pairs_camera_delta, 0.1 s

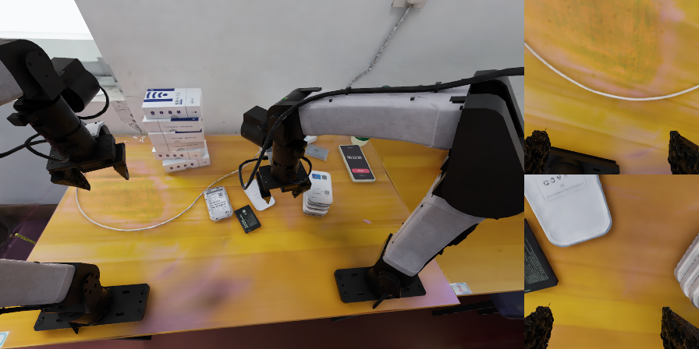R 47 55 550, -1 65 76, 97 -17 16, 70. L -338 11 468, -5 62 78, 92 -27 27, 76. Camera 553, 6 -62 -78

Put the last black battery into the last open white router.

R: position x=-48 y=+9 z=-4 rotation rx=+1.4 ry=-4.3 rz=-3.0 grip=-1 | L: position x=+0 y=+0 z=+0 grip=-1
